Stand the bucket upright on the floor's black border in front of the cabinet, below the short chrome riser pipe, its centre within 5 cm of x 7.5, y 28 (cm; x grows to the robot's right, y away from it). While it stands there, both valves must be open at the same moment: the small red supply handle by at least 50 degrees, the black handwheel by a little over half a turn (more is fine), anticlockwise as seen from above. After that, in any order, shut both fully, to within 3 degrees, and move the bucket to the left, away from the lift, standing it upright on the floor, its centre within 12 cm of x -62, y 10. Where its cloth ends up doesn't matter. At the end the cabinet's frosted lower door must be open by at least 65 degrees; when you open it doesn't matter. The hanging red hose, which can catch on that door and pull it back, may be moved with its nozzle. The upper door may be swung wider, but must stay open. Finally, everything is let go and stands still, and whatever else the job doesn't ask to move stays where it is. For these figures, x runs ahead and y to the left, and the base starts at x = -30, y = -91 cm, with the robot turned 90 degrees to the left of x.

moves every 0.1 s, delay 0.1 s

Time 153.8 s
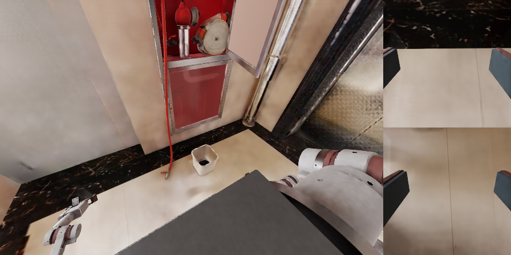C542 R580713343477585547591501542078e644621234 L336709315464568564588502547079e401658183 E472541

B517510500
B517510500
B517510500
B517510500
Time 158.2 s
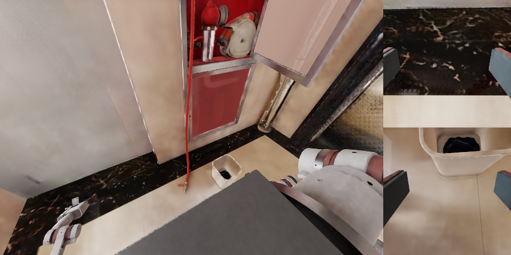C541 R581709350476585547590501543078e647616241 L338704319464568564588502548079e405653188 E471541

B517509500
B517510500
B517510500
B517510500
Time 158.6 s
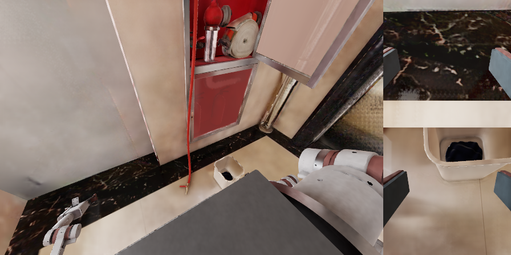C542 R584711346477585547591501542078e648618236 L340706320465568564589502546079e405655187 E471541

B517510500
B517509500
B516509500
B516509499
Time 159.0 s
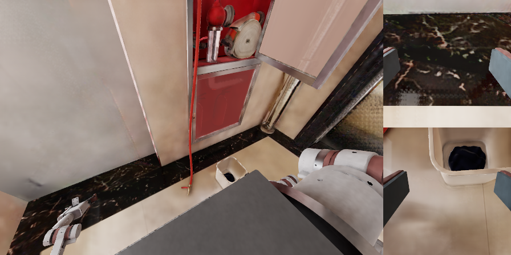C542 R583713345478585548591501541078e645620235 L339708321465568565589502545079e402657188 E471541

B516510499
B517510500
B517510500
B517510500
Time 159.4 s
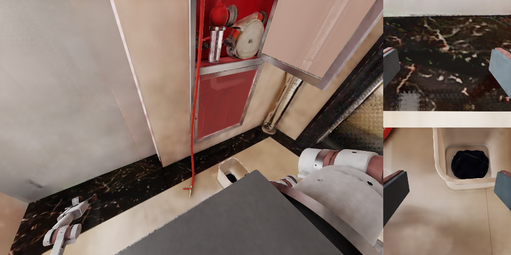C541 R585712353477585547591501543078e650619243 L342708324464568564588502547079e407657192 E471541

B517510500
B517509500
B517509500
B517509500
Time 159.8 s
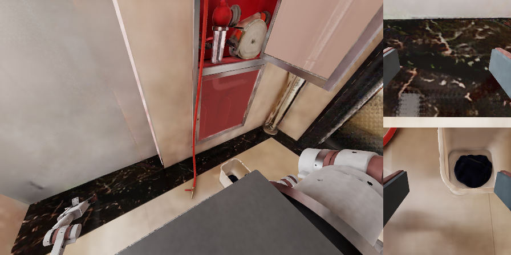C541 R587711354477585547590501543078e652618244 L344706324464568564588502547079e409655192 E471541

B517510499
B517510499
B513508500
B508505500
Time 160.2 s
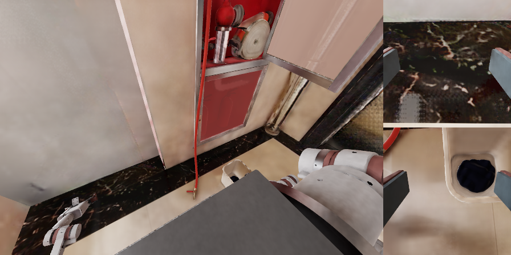C541 R582709350477585547591501542078e646616240 L338704322465568564589502546079e403654190 E471541

hold
hold
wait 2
R497513507500499499491
R494526514500497499491
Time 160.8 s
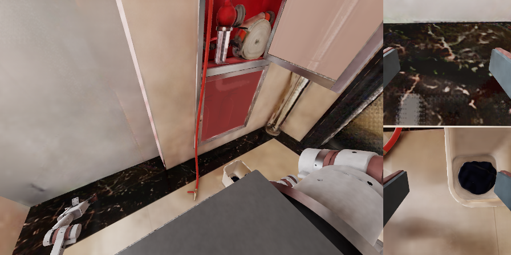C542 R581712348478585548591501541077e644619237 L338707323465568565589502545079e401656189 E471541

R495520512500498500493
R495520512500498500490
R493527515500497500492
R494520511500498500494
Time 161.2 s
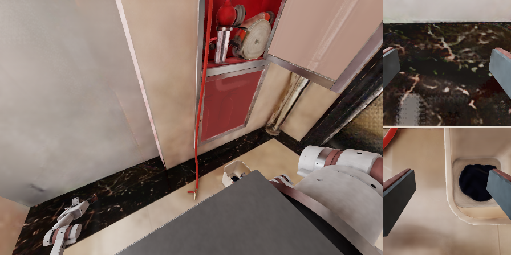C542 R579722353476585547590500544065e642625244 L338707323465568565589502545079e401656189 E471541

R494519511500498500493
R493526514500498500493
R493525514500499500491
R494522513500500500495
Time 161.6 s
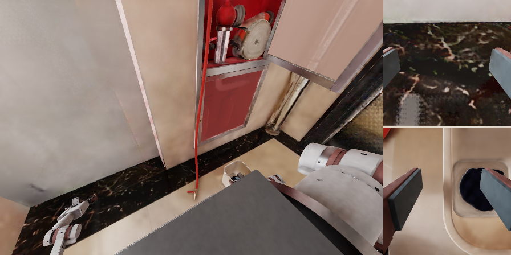C542 R577732359475585546588500547056e639631251 L338707323465568565589502545079e401656189 E471541

R493520511500500500494
R492520511
R495511507500500500460
R499502502500500500460
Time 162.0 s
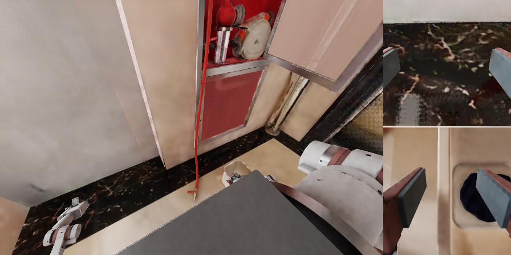C542 R575741364475585546588500547044e635636256 L338707323465568565589502545079e401656189 E471541

R500500500500500500462
R500500500500500500481
R500500500500500500495
hold
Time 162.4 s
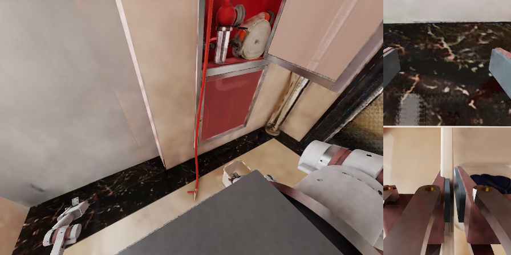C542 R575741364476585547588499548005e635636257 L338707323465568565589502545079e401656189 E471541

hold
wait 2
R500489500
R500478500
R500474500
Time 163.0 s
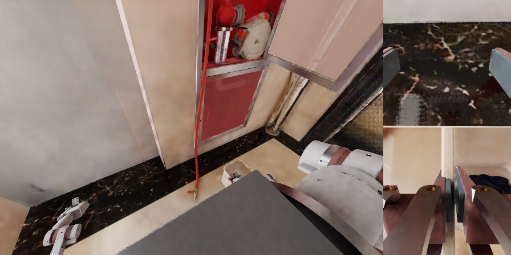C542 R574738363475585546588501547004e636636256 L338707323465568565589502545079e401656189 E471541

R501474501
R501485501
R501496501
hold
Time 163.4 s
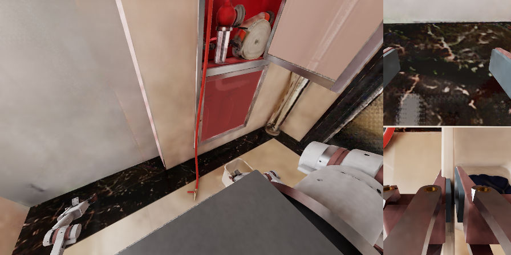C542 R574730363475585546589501546004e638634255 L338707323465568565589502545079e401656189 E471541

hold
R496500515
R492500530
R491498532
R491498532
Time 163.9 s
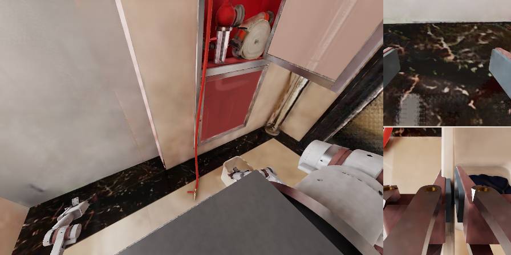C542 R572731370475586545588501547004e635637261 L338707323465568565589502545079e401656189 E471541

R490499534
R491499532
R492499531
R491499533
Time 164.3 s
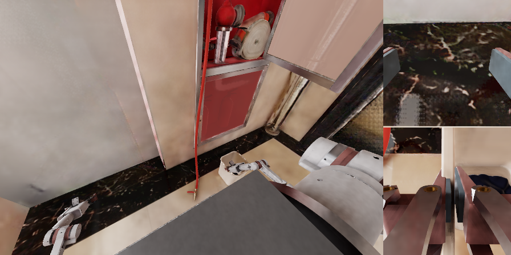C542 R569731385475586545588501547004e630642273 L338707323465568565589502545079e401656189 E471541

R491498532501501500497
R491498532
R491499534
R491499531
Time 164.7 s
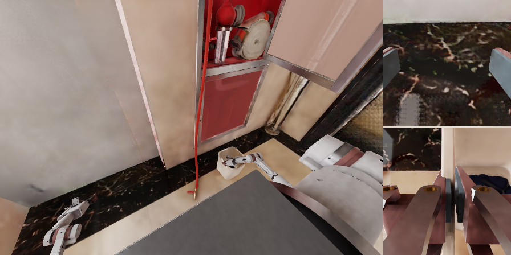C542 R566731397476586546589500546004e625645283 L338707323465568565589502545079e401656189 E471541

R491499531
R490499533
R491498532
R491499532
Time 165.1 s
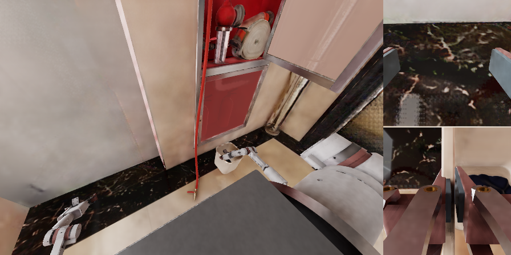C542 R563731411476585546589500546004e618647294 L338707322465568565589502545079e401656189 E471541

R490500533
R490498531
R491502530
R491507532
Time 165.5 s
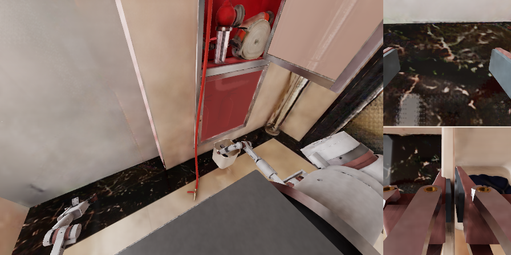C542 R560731424476585546589500546004e611647306 L338707322465568565589502545079e401656189 E471541

R494517520
R497525507
R499520501
R500511499
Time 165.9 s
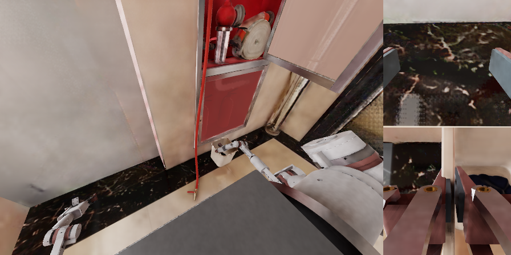C542 R558738431476585547589499547004e604647313 L338707322465568565589502545079e401656189 E471541

R499507500
R500508500
R500505499
hold
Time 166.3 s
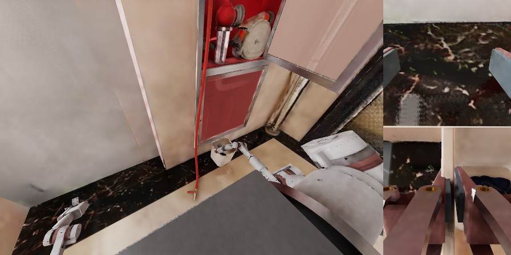C542 R558740433476584548588498547004e603647314 L338707322465568565589502546079e401656189 E471541

R500501499499501500540
R500501499499501500540
R500501500500500500532
R500500500500500500513
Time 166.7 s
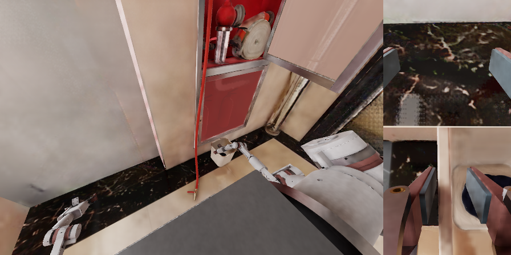C542 R558741432476585547589499546036e603647314 L338707322465568565589502546079e401656189 E471541

hold
hold
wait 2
R504490494
R506479489
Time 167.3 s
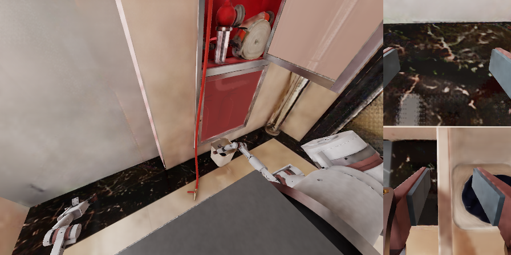C542 R557740431476585547589500546042e604647313 L338707322465568565589502546079e401656189 E471541

R506475487
R509476487
R509477487
R508477487
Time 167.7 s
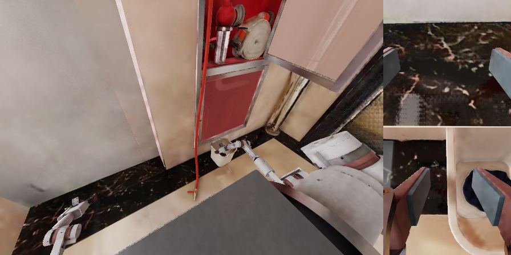C542 R560730426475585547589500546042e610647307 L338707322465568565589502546079e401656189 E471541

R508477487
R508477487
R505487493
R502497499
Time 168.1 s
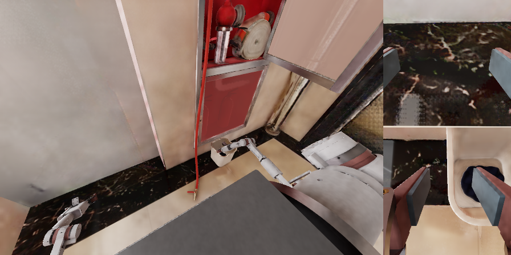C542 R562721420475585547588500547042e617646302 L338707323465568565589502545079e401656189 E471541

hold
hold
R498494503e499500502
R491475513501501502500e497498510
R483450525503500503500e494496521
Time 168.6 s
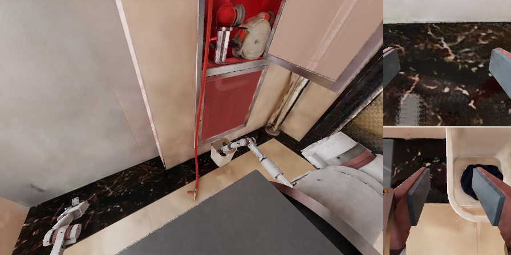C542 R562718421476585546589500546042e617645304 L338707322465568565589502546079e401656189 E471541

R479426533504500504500e491493531
R477405536504500505500e489488539
R479389533505500504500e488484545
R484379527507501504500e487480547
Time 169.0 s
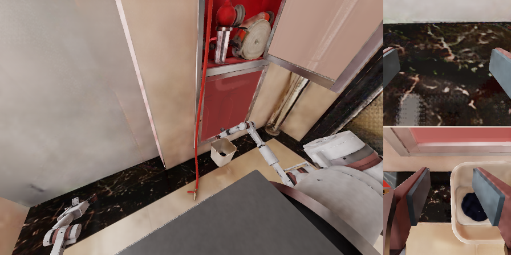C542 R554685434471582550589503546042e614641317 L338707322465568565589502546079e401656189 E471541

R490373518507502504500e487475548
R498374507507503503500e488471548
R504378498509503502500e490468545
R510389489508504502500e491467540
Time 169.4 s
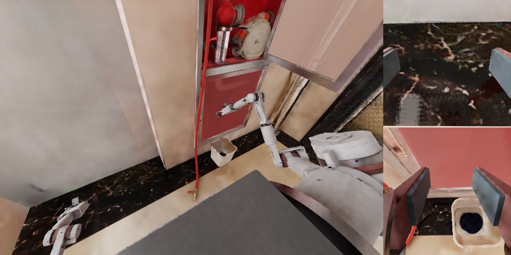C542 R551632439469575558590503544042e609630337 L338707322465568565589502546079e401656189 E471541

R515404483507505502500e492467535
R517421480507505501500e495470528
R516439480506504501500e497474522
R513456484504503501500e498481516
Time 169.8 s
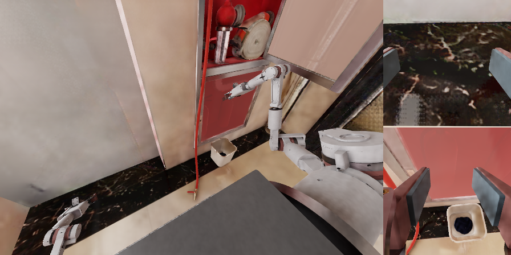C542 R557595431473569567593500538042e607618351 L338707322465568565589502546079e401656189 E471541

R508475491503503501500e498488509
R502490498e499496503
hold
hold
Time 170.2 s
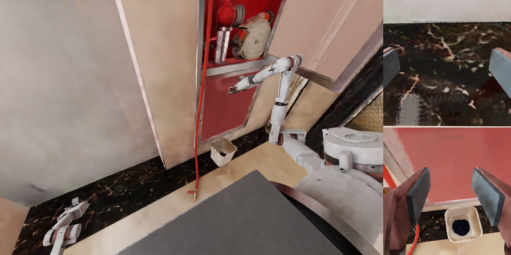C542 R560586427474567570594500535042e606613355 L338707322465568565589502546079e401656189 E471541

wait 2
R499494501500500500493 L500498500
R499489502500500500493 L500497500
R498486503500500500495 L500496500
R498486504 L500496500
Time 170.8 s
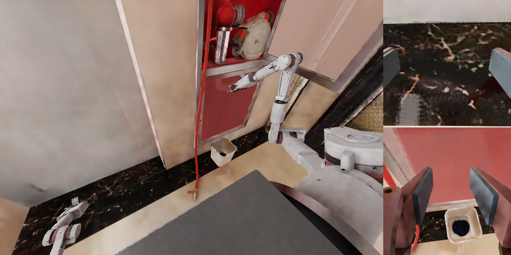C542 R560583427474567570594500535037e605611357 L338706322465568565589502546079e401656189 E471541

R497486504 L500496500
R498486503 L500496500
R498486503 L500496501
R498490502 L500498500
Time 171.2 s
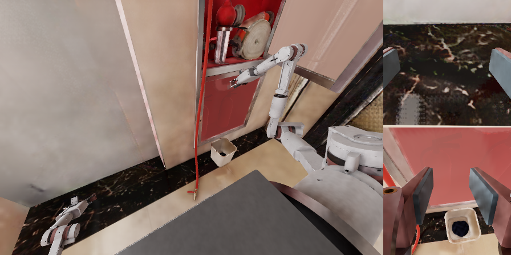C542 R559577429475567570594500534036e603606361 L338705322465568565589502546079e401656189 E471541

R498490502501500500491 L500497500
R498487503501500500491 L500496500
R497486503500500500493 L500496500
R497486503e487490508 L500496500
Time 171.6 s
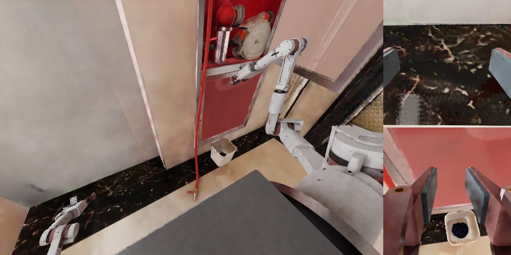C542 R559572430475566570594500534028e601601363 L338703322465568565589502546079e400656189 E471541

R497486503e487491507 L500496501
R496486503 L500496501
R498486503 L500496500
R498490502 L500497500
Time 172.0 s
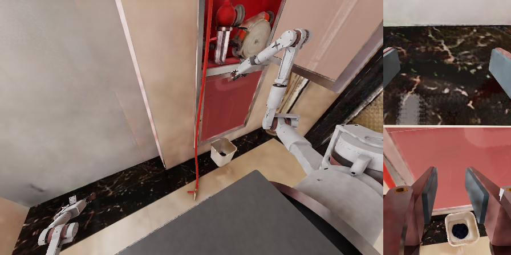C542 R558566432475566570594500534028e596597367 L338701322465568565589502546079e400656190 E471541

R498490503501500500490 L500497500
R498488503501500500490e470496505 L500496500
R498487503500499500494e470493504 L500496500
R494485503 L500496500
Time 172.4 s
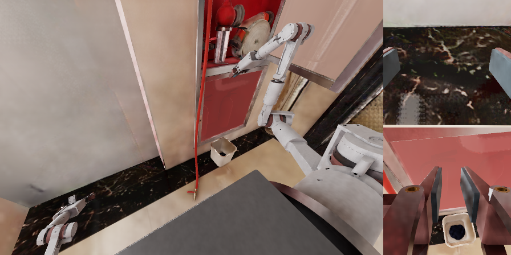C542 R557562433476566571594499534019e591593369 L338700322465568565589502546079e400655189 E471541

R498485503 L500495500
R498485502501500500500 L500494500
R498485503 L500495500
R498489502 L500496500
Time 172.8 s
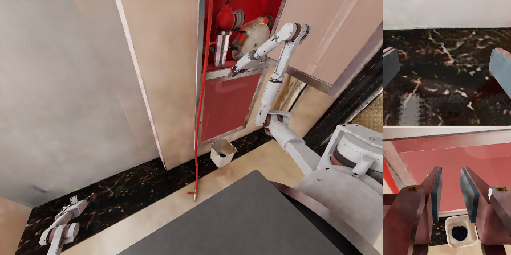C542 R557560435475566571594500534019e589593370 L339702324466568565589502545079e401655191 E471541

R498489502500500500491 L500496499
R496486503500500501491 L500496500
R497485504500500500494 L500494499
R498486503 L500494500
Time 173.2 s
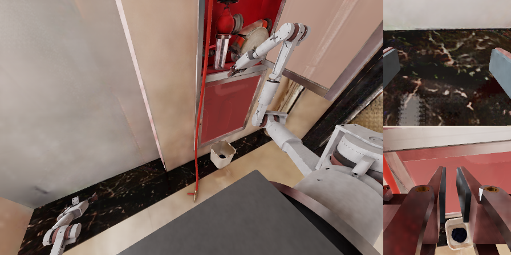C541 R557559436474566571594499535010e586592371 L340705321464568565589502546079e405654189 E471541

R497485503 L500495500
R497485504 L501495499
R498485503e492487500 L500494499
R497486503500500501495e492487500 L500494500
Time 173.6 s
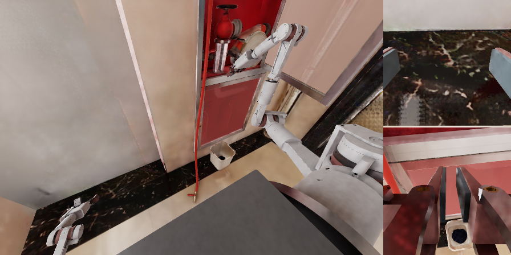C541 R557558440474566571594499534010e586591373 L341707324465568565589502546079e406653192 E471541

R496486504501500501495 L500494500
R497486504 L500494500
R497486504 L500494500
R497485504 L500494500
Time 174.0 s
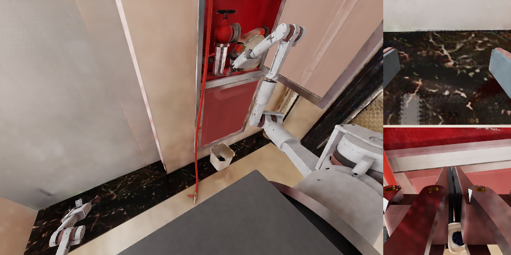C541 R557564438473565571594500535001e586597369 L344717318464568564588502547079e411659186 E471541

R497486504 L500494500
R498489503 L500495500
R498490504500500500496 L500496500
R497488505e488488499 L500496500
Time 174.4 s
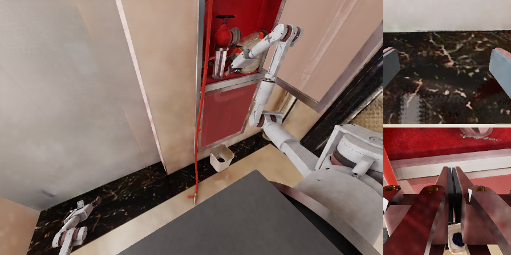C541 R554561441474565572594500534000e582594370 L341718322465568565589502546079e406656190 E471541

R496487505e488486499 L500495500
R495486505 L500494500
R496486505 L500494500
R496486506 L500495499
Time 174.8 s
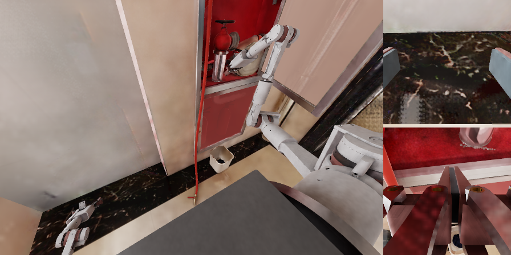C542 R552564445474565572594500534000e578597371 L339724324465568565589502546079e405658192 E471541

R496486506 L500495500
R497486505 L500495500
R498490503 L500496500
R497491504 L500496500
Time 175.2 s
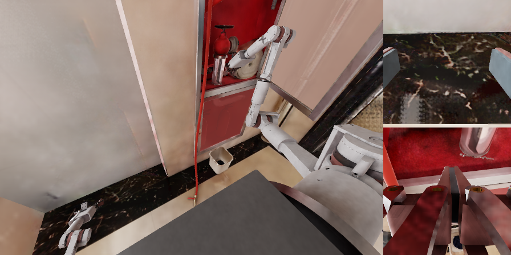C542 R549562446473565571594500535000e577595371 L340726319464568564588502547079e409656190 E471541

R495489506 L500496500
R495488507 L500495499
R495488507 L500494500
R495488507 L501495500
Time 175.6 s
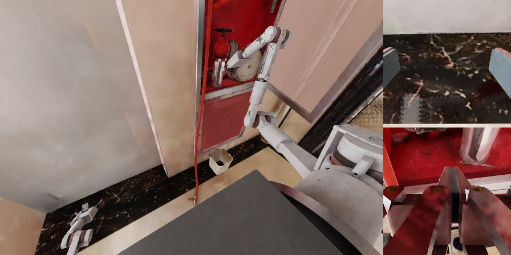C541 R548562449473565571593500536000e576594371 L341728319464568564588502548079e411655191 E471541

R496488507 L501495500
R496488507 L500495500
R496490506 L499495500
R496491505 L500495500
